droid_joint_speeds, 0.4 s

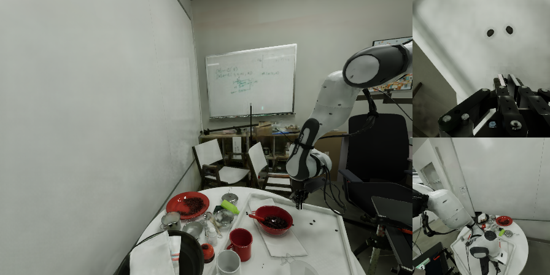R joints -24 50 -6 -118 14 165 -10, 449 -284 53, -4 0 -100, 51 86 -2, 7. Camera 394 566 632, 56 -79 -24, -82 -56 -8

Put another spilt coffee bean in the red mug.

[0.14, -0.12, 0.05, -0.28, 0.06, 0.17, 0.09, 1.00]
